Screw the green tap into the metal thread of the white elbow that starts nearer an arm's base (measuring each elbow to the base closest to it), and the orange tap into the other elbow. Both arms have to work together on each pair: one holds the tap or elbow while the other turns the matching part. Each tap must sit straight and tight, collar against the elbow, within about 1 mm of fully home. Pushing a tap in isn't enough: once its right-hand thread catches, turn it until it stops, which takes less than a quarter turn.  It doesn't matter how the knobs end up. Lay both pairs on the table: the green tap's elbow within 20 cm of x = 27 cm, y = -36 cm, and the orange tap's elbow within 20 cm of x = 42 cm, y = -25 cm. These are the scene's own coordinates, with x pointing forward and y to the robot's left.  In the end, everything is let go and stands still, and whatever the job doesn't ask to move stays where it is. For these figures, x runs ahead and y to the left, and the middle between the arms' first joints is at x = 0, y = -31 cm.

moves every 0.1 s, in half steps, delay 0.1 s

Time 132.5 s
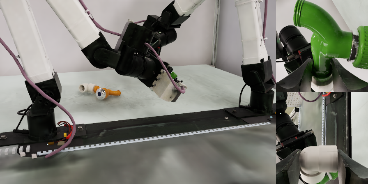C516 R494531459429521433485588544045 L509536451556528578449586505026

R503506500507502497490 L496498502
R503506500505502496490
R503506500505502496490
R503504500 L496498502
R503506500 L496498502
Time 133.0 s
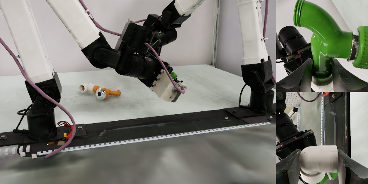C516 R494531459429523434485587546045 L509536451556528578449586505026

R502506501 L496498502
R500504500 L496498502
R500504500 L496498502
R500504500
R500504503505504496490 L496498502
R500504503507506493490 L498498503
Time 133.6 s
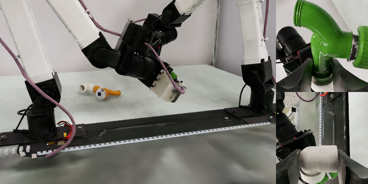C516 R494531459429524434486587547045 L509536451556528578449586505026

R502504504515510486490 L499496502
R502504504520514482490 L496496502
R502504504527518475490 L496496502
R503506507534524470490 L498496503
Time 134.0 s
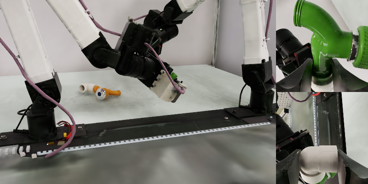C516 R495531459427534440493583556045 L509536451556529578449586505026

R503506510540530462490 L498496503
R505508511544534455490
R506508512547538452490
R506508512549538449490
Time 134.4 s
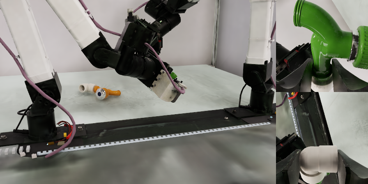C516 R495531460428557461514568572045 L508536451555528578448586505026

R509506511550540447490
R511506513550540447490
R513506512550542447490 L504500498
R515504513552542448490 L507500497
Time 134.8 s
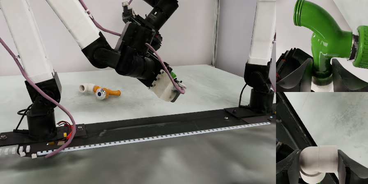C516 R495531461439578490539541582045 L508536452554528580448585505026

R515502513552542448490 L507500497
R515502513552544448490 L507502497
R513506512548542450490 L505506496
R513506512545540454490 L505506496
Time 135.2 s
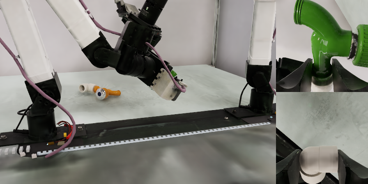C516 R496529462458588522559508581045 L508535452554527580449586505026

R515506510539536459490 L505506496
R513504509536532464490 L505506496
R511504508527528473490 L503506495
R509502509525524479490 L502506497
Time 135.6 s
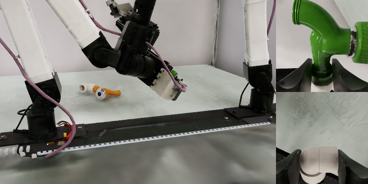C516 R496530462477589540566484573045 L508535451555527579450587505027

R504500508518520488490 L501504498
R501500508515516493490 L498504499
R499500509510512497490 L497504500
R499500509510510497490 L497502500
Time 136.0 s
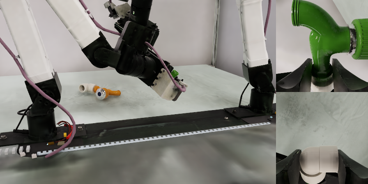C516 R497530462483588545569478569045 L509536451556527578450587505027

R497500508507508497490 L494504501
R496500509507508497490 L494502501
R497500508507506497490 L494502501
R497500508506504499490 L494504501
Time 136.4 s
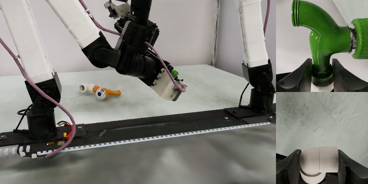C516 R497530462485588546570476567045 L509536451556527578450587505027

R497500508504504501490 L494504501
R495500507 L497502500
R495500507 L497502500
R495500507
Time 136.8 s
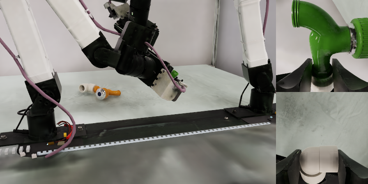C516 R497530462486587547571475566045 L509536451556528578450586505027

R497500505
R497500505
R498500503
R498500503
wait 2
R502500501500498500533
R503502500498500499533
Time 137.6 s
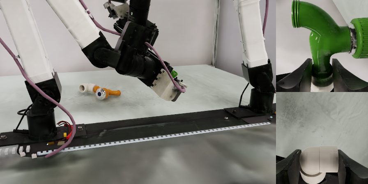C516 R497530462486587548571475566046 L508536451555528579449586505027

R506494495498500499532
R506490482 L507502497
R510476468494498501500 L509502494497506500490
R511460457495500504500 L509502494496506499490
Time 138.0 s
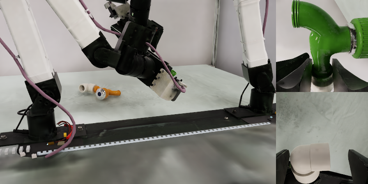C516 R499529463490586550571471564077 L507535452553527581449586505027

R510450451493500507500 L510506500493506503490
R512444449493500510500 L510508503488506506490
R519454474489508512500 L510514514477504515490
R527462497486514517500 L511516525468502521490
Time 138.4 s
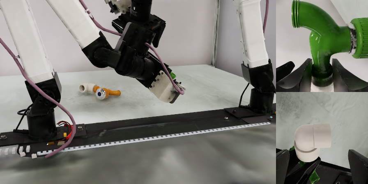C516 R501525458490586550570470565077 L507538452552533579444583502027

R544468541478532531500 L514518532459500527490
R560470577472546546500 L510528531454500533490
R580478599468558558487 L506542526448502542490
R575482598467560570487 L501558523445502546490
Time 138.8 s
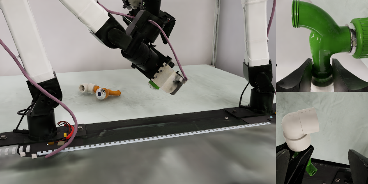C516 R513522470492587548585480549075 L509538460545551573435575487027

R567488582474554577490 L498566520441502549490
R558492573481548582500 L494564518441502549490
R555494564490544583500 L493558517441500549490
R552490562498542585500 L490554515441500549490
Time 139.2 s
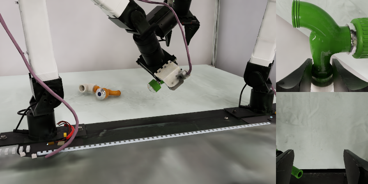C516 R533524485486587547598507517065 L511545467530576558421554470027

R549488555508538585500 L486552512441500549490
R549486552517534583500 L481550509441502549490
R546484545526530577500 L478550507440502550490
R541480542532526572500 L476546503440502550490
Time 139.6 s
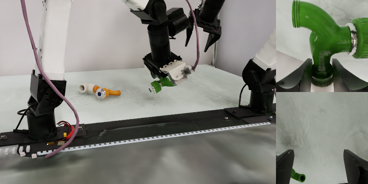C516 R550528493477579556593535488065 L513550474513591539414530458027

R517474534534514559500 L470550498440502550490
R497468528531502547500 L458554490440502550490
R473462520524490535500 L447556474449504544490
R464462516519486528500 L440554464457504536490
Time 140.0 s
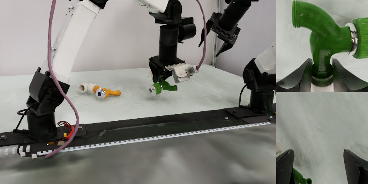C516 R558529496474569568583551479065 L513558480495598520412505453027

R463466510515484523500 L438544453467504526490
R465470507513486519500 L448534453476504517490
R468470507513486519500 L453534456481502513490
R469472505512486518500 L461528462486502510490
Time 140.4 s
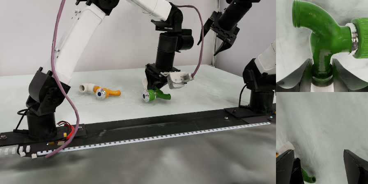C516 R557529497472567569582554482065 L507565476486598511412492454027

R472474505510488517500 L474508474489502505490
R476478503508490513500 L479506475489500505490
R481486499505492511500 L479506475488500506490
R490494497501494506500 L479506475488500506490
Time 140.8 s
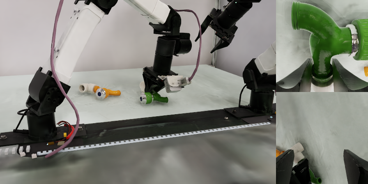C516 R555525498465561571579560487065 L506565476487598512411493454027

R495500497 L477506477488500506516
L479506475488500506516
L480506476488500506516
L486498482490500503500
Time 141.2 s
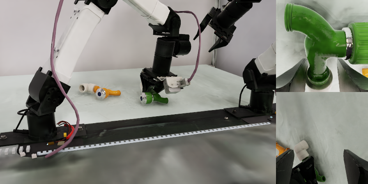C516 R553525498462560570578561489065 L505567475485598509412491454042

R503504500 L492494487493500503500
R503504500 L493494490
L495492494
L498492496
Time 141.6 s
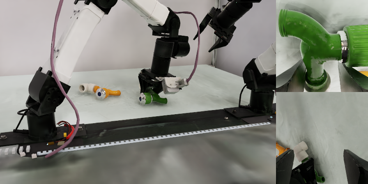C516 R553525498462561570578561489065 L503567473484598506412488455043

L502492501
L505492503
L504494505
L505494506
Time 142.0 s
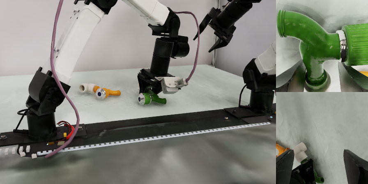C516 R553525498463561570578561489065 L503567472483598505412487455043

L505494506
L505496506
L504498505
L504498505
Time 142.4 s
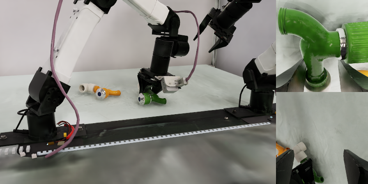C516 R554525498463561570578561488065 L503566472483598505412487455043

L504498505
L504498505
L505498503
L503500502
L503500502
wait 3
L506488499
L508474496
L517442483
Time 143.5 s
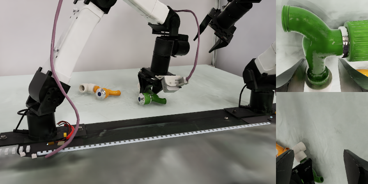C516 R554526498463561570579561488065 L504565474485599507412490455043

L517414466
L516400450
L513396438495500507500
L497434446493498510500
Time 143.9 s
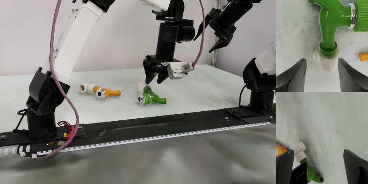C516 R554526498463561570579561488065 L510551472489599510410495456043

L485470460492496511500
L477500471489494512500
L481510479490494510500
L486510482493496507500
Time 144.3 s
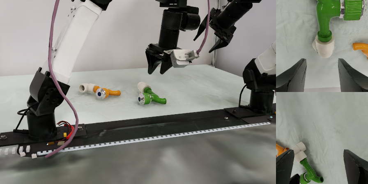C516 R554526498463561570579561488065 L510546468487599509410492456043

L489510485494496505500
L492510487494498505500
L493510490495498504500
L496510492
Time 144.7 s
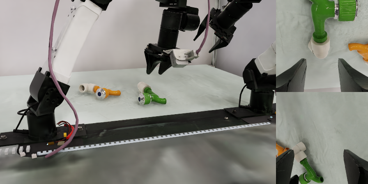C516 R554526498463561570579561488065 L509546467485599507411490455043

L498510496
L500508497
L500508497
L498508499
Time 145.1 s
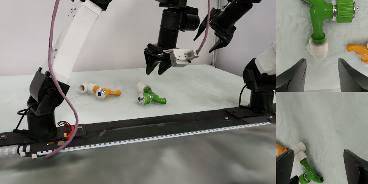C516 R554526498463561570579561488065 L509546467485599507412490454043

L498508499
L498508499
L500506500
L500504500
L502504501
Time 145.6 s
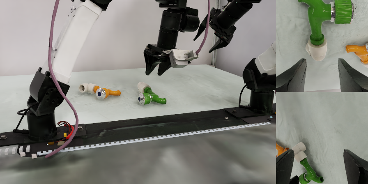C516 R554526498463561570579561488065 L508546466485599506412489455043

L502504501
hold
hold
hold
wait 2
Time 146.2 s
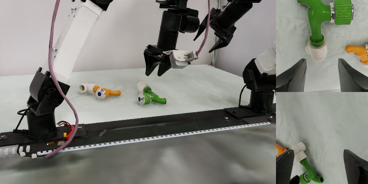C516 R554525498463561570579561488065 L508547466484599506412489455043

hold
hold
hold
hold
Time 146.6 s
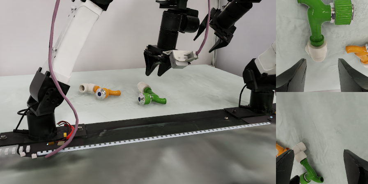C516 R554525498463561570578561488065 L508547466484599506412489455043

hold
hold
hold
hold
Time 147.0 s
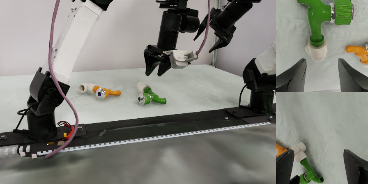C516 R554525498463561570578561488065 L508547466484599506412489455043

hold
hold
hold
hold
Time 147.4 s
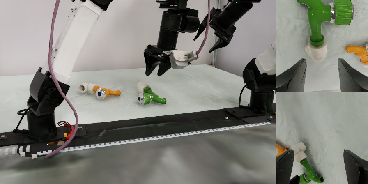C516 R554525498463561570578561488065 L508547466484599506412489455043

done
